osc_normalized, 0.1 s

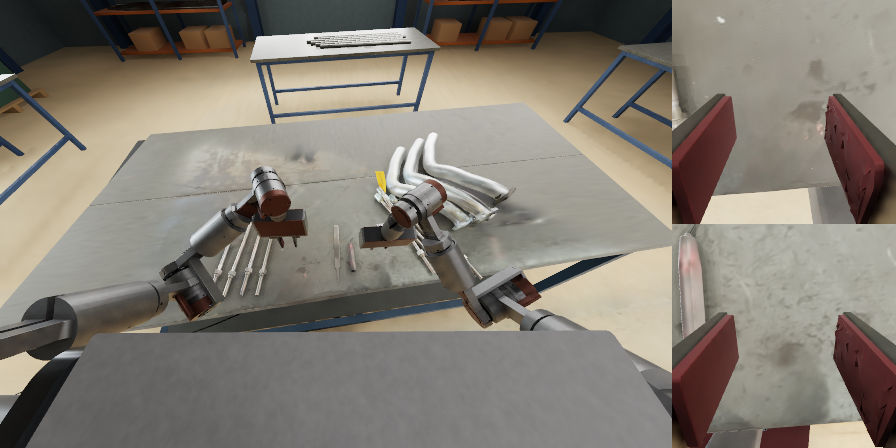R 440 -133 118, 30 1 -95, 6 -100 0, 42. L 450 180 123, 1 0 -100, 3 -100 0, 40. Base. Head 0 54. Camera 60 5 766, 59 1 -81, 0 -100 -2

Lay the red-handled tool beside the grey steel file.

done
